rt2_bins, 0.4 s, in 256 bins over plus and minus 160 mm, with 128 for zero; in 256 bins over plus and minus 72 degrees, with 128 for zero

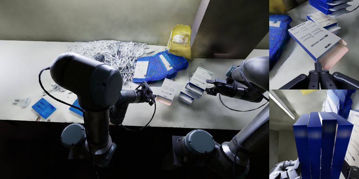R 371 -415 150, 25 97 0, 0 0 -100, 78. L 305 -108 91, 39 -68 -62, -87 -50 0, 1. Camera -189 -13 939, 54 4 -84, 5 -100 -1

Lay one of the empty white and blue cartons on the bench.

0 125 131 128 128 128 128 143 127 130 128 128 128 131 254
